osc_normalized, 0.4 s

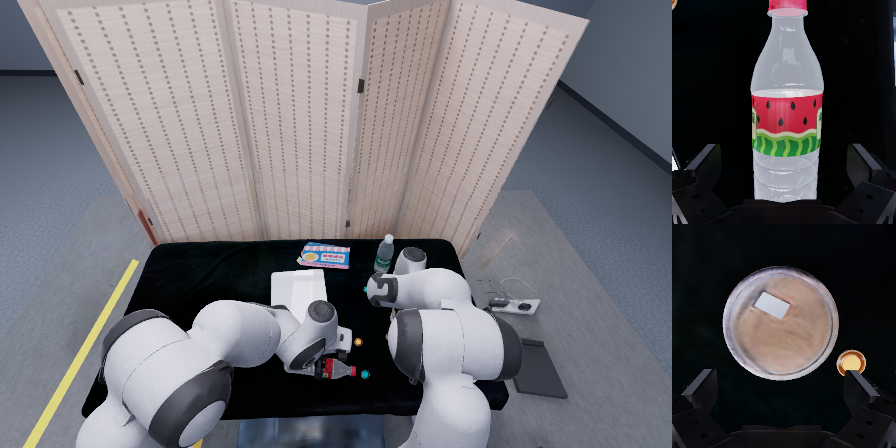R 545 -281 85, 0 0 -100, -100 1 0, 85. L 340 -21 89, 0 -1 -100, -100 6 0, 85. Camera -60 -49 1156, 69 1 -72, 5 -100 4

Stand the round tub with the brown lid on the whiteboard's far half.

[-0.001, -0.021, -0.235, 0.000, 0.000, 0.000, -1.00, -0.002, 0.027, -0.162, -0.004, -0.005, -0.017, -1.00]
